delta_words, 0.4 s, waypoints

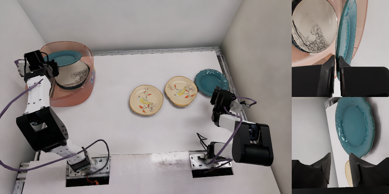R 401 825 502, 46 42 79, -8 90 -43, 33. L -461 701 569, -39 62 68, -3 -75 67, 5. Camera 940, 0 87 49, 100 0 0

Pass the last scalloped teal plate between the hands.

R right 6 down 32 near 18 tipnear 5 cw 2 close 1 L left 3 up 21 away 6 tipaway 4 tipright 1 close 5
